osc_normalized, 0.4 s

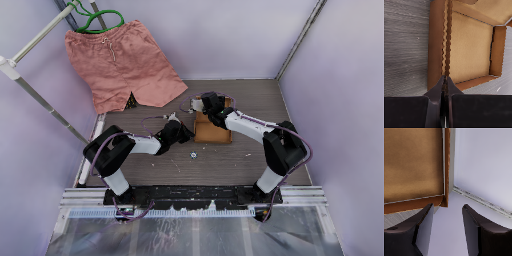R 431 -146 170, 85 -8 -53, 53 -1 85, 36. L 306 -2 47, 65 -53 -55, 2 -71 70, 0. Camera -116 -7 855, 49 1 -87, -1 -100 -1

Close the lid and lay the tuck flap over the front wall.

[0.000, 0.001, -0.004, 0.002, 0.003, 0.004, 0.19, 0.000, 0.000, 0.000, 0.000, 0.000, 0.000, 1.00]
